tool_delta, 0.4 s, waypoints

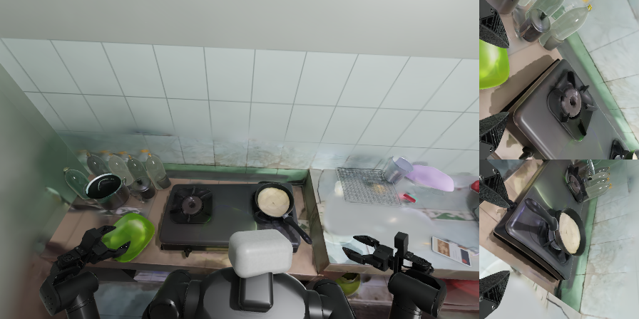R 486 942 343, -58 53 61, 79 19 58, 87. L -481 968 377, 33 63 70, 78 23 -58, 87. Camera 1310, 2 76 64, 100 -3 0

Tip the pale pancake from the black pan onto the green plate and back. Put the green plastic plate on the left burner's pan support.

R501496531526506510501 L456511513510494513493
